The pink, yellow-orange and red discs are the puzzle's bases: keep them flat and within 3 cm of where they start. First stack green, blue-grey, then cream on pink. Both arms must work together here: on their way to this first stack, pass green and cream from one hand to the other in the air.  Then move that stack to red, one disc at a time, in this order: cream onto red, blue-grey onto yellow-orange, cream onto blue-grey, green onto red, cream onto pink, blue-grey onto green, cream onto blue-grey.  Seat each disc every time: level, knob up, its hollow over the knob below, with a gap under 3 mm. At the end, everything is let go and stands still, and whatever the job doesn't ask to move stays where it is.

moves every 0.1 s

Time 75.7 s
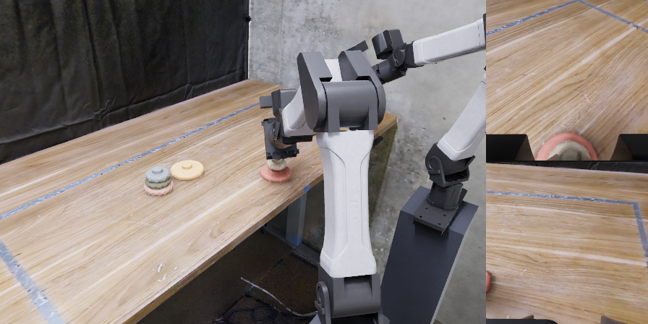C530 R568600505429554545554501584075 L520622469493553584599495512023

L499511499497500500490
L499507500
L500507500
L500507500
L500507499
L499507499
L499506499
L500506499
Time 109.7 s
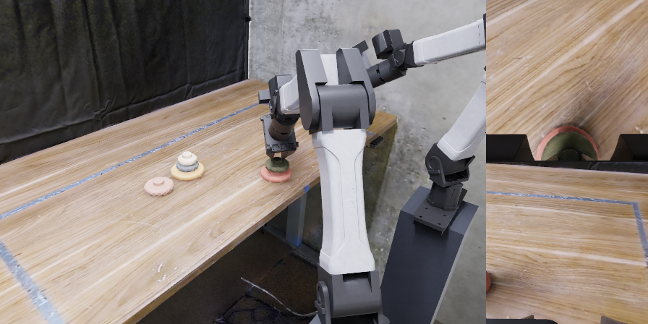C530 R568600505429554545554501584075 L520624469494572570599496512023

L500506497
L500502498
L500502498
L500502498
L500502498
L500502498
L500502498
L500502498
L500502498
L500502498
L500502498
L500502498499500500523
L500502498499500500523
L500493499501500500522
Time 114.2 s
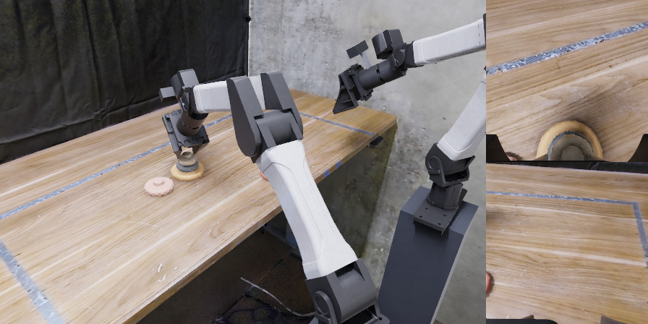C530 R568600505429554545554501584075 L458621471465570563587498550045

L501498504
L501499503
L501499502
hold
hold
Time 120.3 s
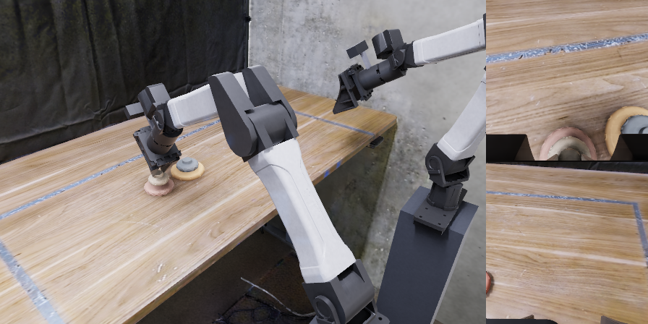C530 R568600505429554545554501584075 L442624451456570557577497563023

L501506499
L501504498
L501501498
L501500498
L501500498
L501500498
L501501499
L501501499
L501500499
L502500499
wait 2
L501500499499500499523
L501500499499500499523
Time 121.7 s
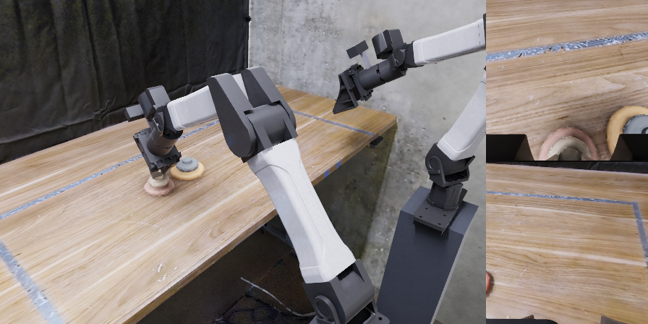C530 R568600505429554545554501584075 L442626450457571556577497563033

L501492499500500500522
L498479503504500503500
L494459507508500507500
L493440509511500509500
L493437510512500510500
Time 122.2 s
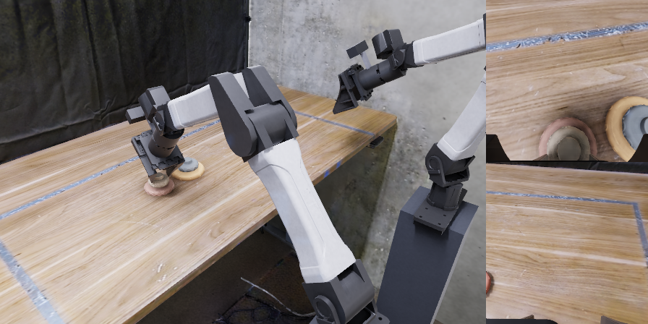C530 R568600505429554545554501584075 L444625449458573555577497563045

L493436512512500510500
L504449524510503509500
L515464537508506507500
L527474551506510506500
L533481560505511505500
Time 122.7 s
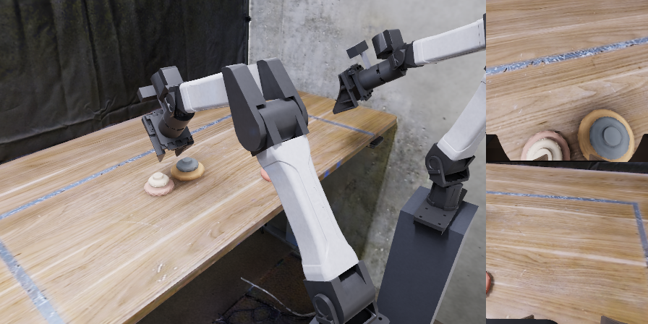C530 R568600505429554545554501584075 L451614459459567562582497557045

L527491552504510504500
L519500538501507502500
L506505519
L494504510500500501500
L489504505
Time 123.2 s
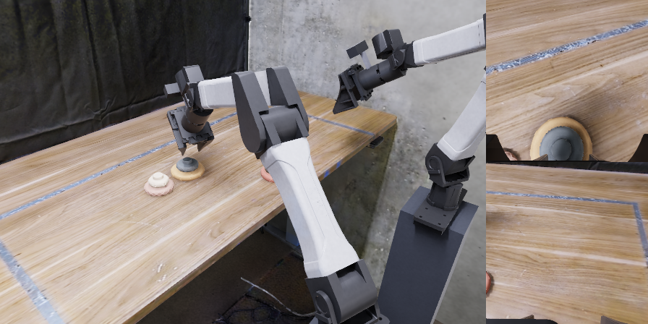C530 R568600505429554545554501584075 L461619470467570563587497549045

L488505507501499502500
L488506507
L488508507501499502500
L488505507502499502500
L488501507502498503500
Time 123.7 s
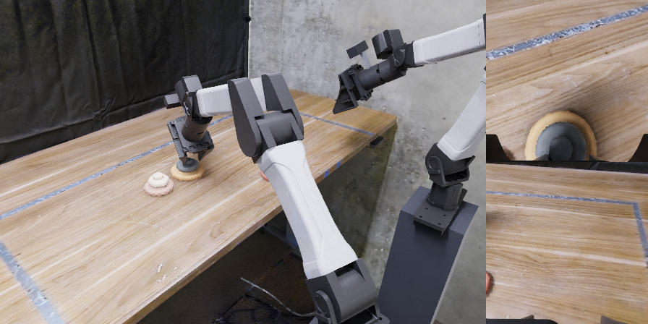C530 R568600505429554545554501584075 L461626470469573560587497549045

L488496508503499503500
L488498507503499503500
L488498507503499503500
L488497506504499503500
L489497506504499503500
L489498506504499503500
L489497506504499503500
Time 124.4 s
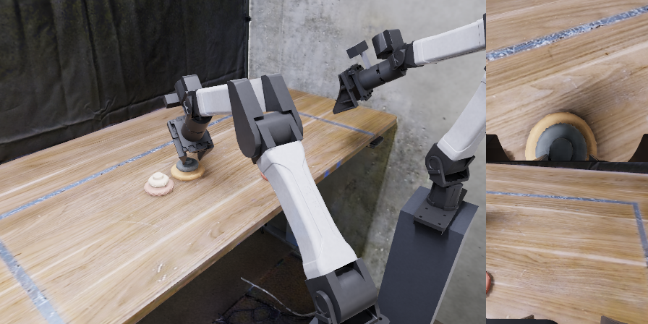C530 R568600505429554545554501584075 L461626470468573560587497549045

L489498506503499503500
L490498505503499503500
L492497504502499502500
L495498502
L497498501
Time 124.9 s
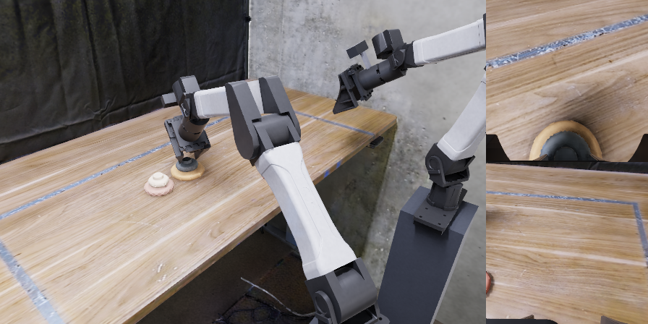C530 R568600505429554545554501584075 L458626472467571562587498549045

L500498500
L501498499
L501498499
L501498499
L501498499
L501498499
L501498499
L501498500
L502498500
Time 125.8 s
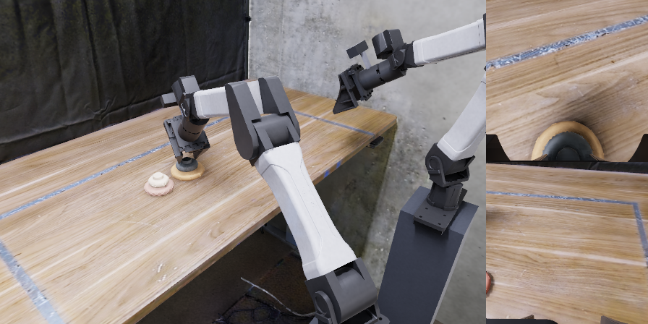C530 R568600505429554545554501584075 L458626472466571562587498550045

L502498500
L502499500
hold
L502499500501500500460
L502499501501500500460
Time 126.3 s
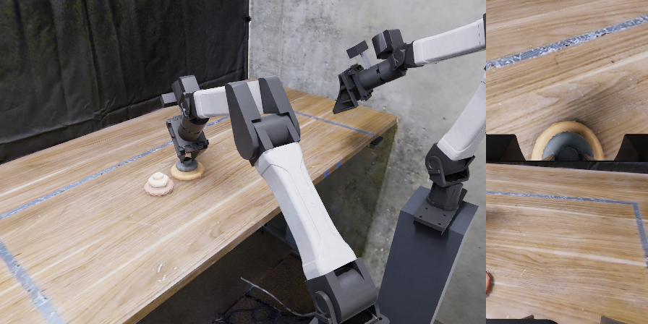C530 R568600505429554545554501584075 L458626472466571561587499550027

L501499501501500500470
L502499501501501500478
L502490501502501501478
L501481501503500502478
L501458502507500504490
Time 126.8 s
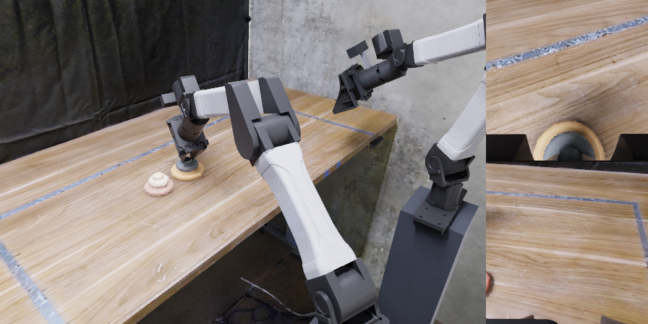C530 R568600505429554545554501584075 L458625471465571562587499550023

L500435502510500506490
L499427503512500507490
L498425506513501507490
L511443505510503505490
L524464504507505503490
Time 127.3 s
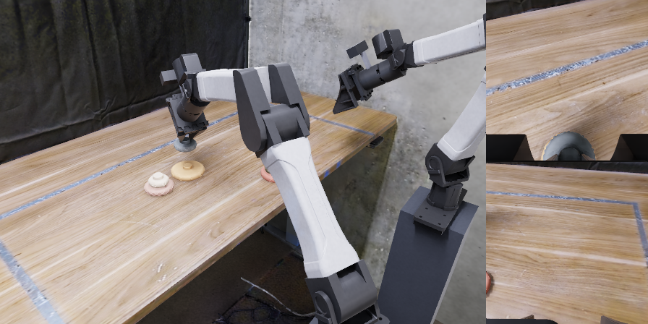C530 R568600505429554545554501584075 L458609471462564567587499550023

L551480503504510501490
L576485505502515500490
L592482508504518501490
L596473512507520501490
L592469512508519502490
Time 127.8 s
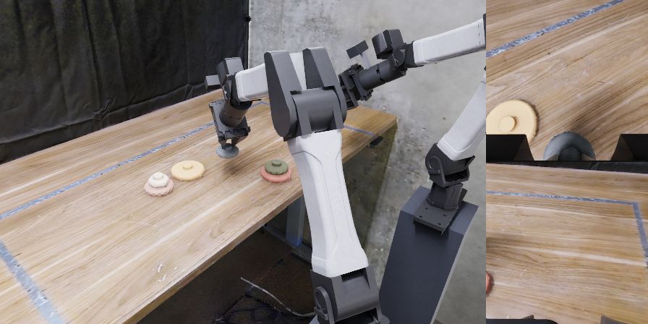C530 R568600505429554545554501584075 L490613469478569569595498532023

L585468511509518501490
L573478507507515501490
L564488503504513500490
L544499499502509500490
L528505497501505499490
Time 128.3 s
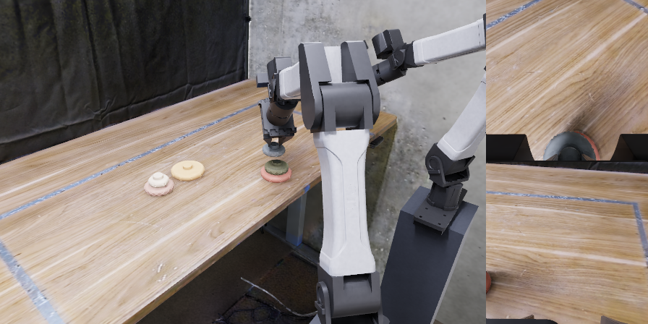C530 R568600505429554545554501584075 L519614469492569572599498513023

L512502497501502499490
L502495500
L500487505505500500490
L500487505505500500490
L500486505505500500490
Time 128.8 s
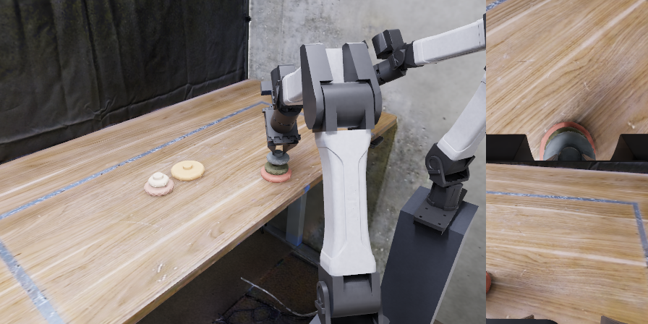C530 R568600505429554545554501584075 L520617467493571570599498512023

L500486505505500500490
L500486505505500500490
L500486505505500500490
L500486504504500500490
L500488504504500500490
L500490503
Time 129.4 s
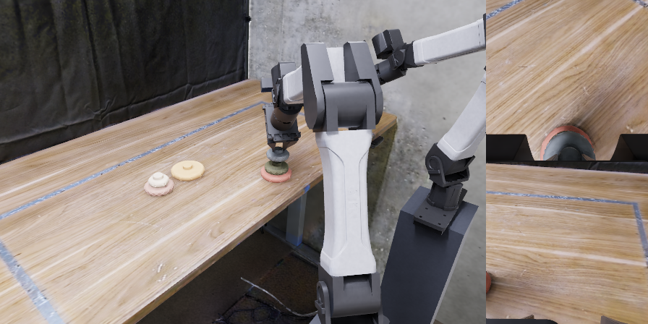C530 R568600505429554545554501584075 L520615468493569572599498512023

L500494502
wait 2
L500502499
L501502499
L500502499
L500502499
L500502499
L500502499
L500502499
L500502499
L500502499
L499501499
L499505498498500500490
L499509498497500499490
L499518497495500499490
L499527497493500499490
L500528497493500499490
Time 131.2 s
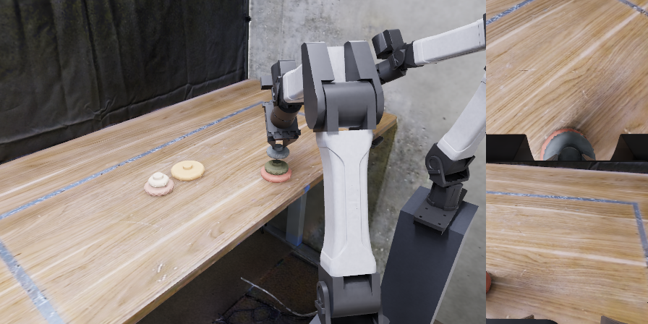C530 R568600505429554545554501584074 L520614469494568573599497512023

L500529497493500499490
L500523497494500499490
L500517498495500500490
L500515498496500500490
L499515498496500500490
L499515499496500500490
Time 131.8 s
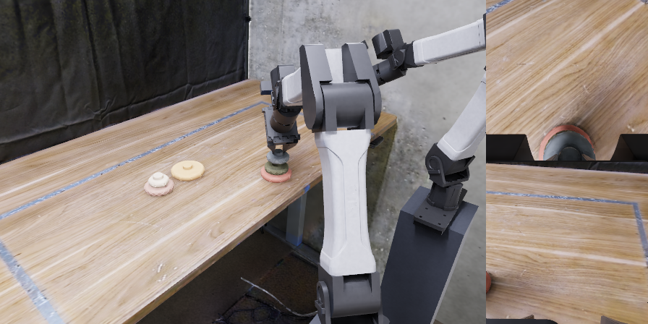C530 R568600505429554545554501584074 L520617468494570571599497512023

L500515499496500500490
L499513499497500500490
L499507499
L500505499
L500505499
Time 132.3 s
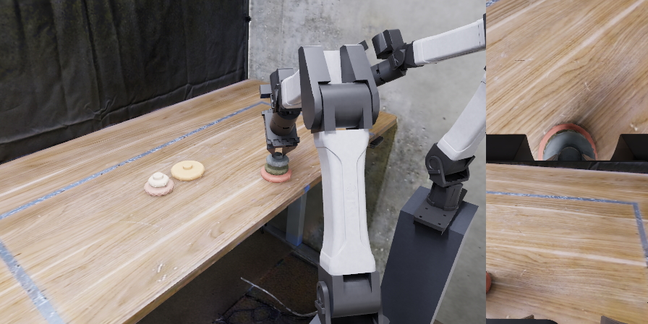C530 R568600505429554545554501584074 L520619468494571570599497512023

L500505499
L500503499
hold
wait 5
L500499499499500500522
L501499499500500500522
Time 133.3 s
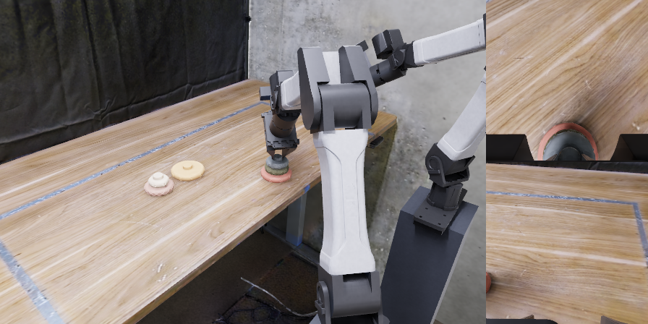C530 R568600505429554545554501584074 L520621468494572569599497512033

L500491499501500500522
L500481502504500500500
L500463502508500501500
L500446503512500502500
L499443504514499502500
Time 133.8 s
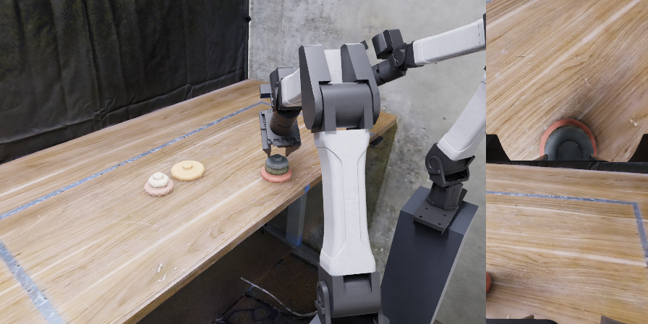C530 R568600505429554545554501584074 L520617467494572569599497512045

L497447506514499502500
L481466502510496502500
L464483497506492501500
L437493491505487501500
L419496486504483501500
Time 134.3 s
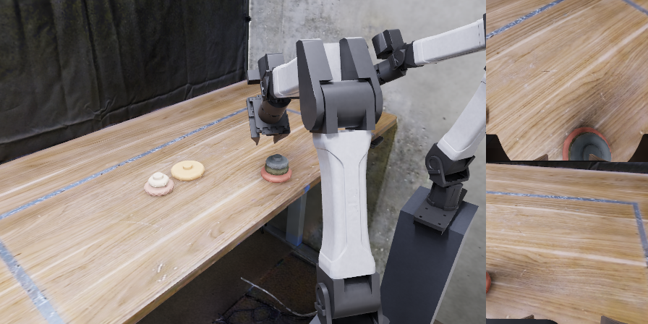C530 R568600505429554545554501584074 L508609465487568572598497521045

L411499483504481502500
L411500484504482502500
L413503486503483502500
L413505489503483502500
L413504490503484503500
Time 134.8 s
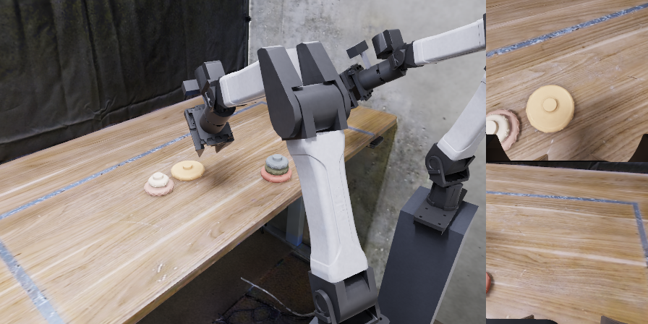C530 R568600505429554545554501584074 L471612455467568566588497547045

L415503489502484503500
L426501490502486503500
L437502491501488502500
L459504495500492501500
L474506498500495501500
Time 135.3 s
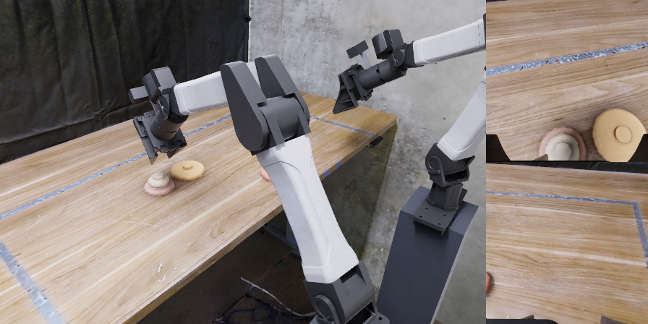C530 R568600505429554545554501584074 L444614450455567559579498562045

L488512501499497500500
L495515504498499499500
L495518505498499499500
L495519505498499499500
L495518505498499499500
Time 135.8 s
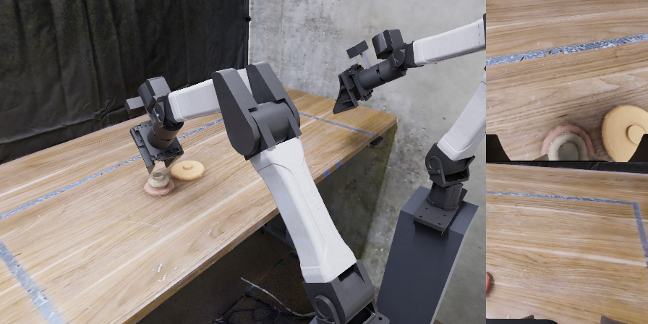C530 R568600505429554545554501584074 L443621450457571556578498562045

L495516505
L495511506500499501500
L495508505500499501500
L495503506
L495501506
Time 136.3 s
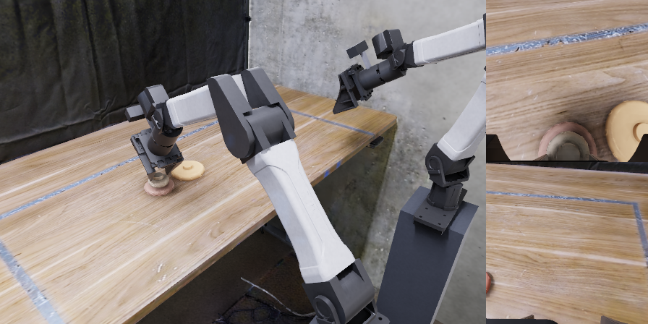C530 R568600505429554545554501584074 L443626450459573554578498563045

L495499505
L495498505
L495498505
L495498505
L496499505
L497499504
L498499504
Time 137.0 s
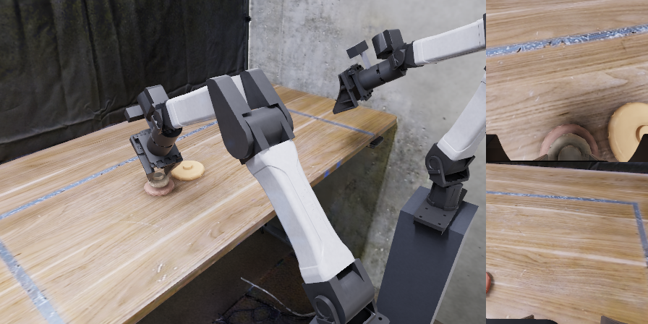C530 R568600505429554545554501584074 L442626450458573554578498563045

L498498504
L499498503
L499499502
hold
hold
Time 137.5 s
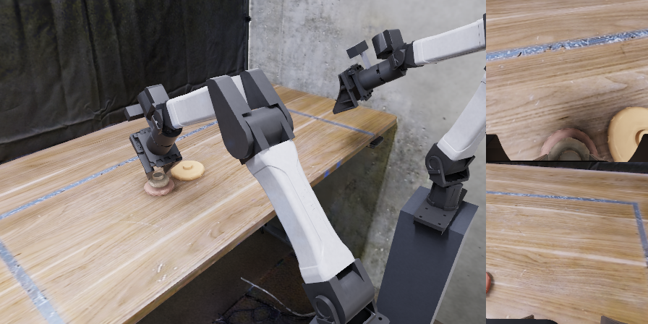C530 R568600505429554545554501584074 L441625451457572555577498563045

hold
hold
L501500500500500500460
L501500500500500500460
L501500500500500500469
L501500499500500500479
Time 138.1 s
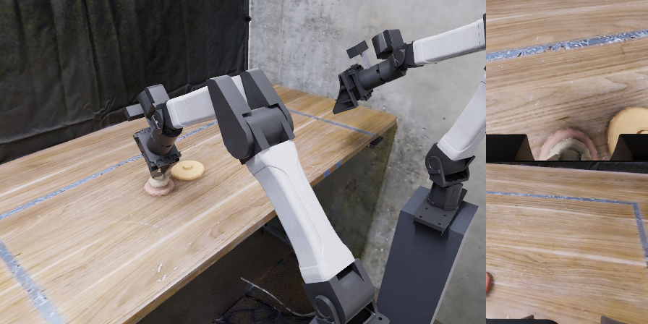C530 R568600505429554545554501584074 L441625452457572555577499563023

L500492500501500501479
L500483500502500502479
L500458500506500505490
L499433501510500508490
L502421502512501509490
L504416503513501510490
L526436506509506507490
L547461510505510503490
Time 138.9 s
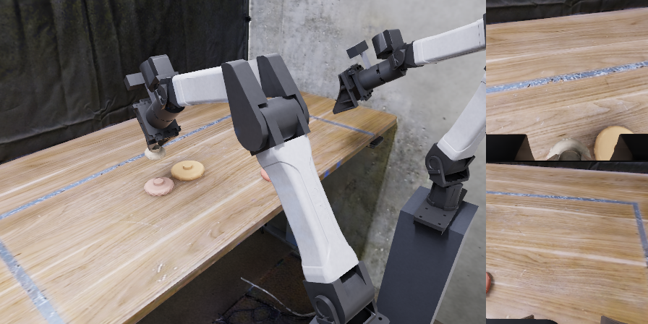C530 R568600505429554545554501584074 L443605454452561563578499562023

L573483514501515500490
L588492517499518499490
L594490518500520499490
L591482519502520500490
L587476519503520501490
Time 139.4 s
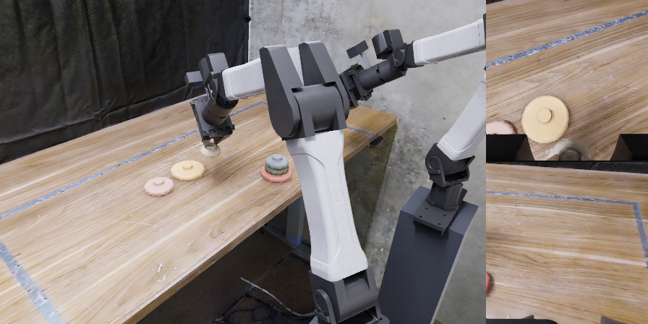C530 R568600505429554545554501584074 L479607461470566569591498541023

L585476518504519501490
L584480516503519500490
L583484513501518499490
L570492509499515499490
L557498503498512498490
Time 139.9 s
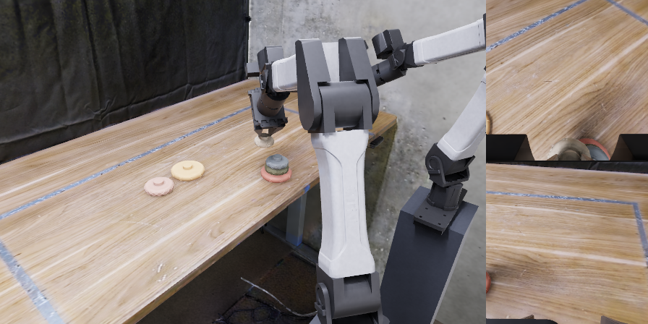C530 R568600505429554545554501584074 L513605470489566574599498517023

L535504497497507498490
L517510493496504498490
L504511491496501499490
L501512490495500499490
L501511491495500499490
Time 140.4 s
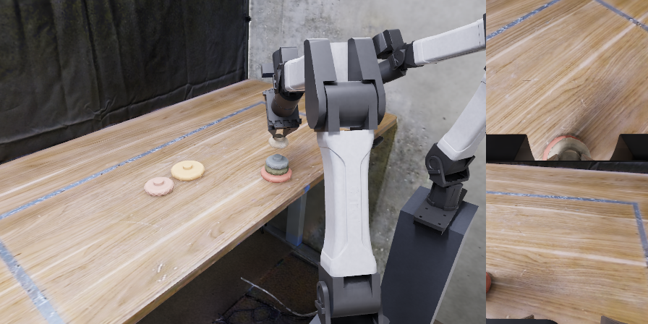C530 R568600505429554545554501584074 L520606470493567574599498512023

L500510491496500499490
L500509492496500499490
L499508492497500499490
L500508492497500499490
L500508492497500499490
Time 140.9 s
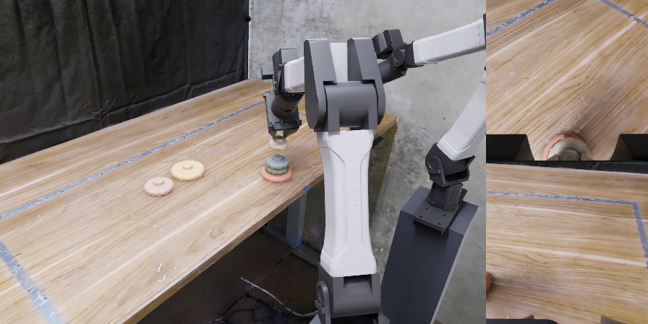C530 R568600505429554545554501584074 L520608470493568573599498512023

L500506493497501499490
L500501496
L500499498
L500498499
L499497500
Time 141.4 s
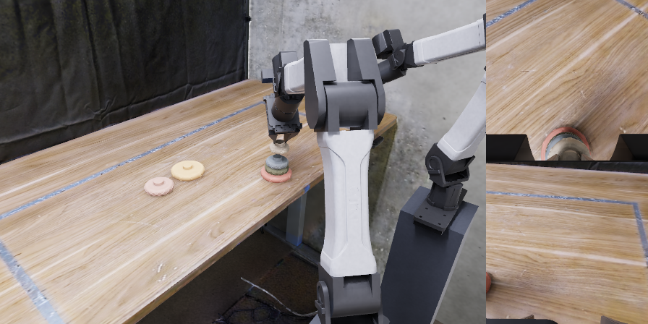C530 R568600505429554545554501584074 L521609468494570571599497512023

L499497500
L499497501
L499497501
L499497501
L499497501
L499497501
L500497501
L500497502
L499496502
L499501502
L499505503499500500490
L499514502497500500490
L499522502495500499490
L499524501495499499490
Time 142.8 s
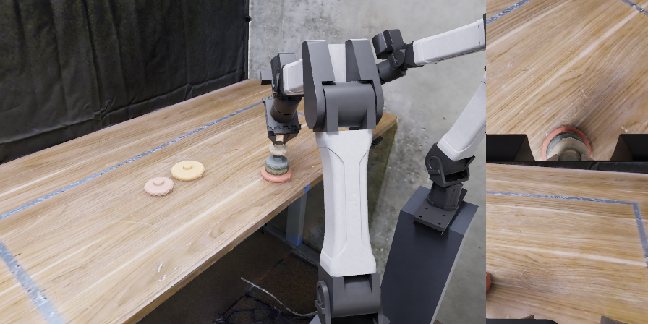C530 R568600505429554545554501584074 L520611468494571570599497511023

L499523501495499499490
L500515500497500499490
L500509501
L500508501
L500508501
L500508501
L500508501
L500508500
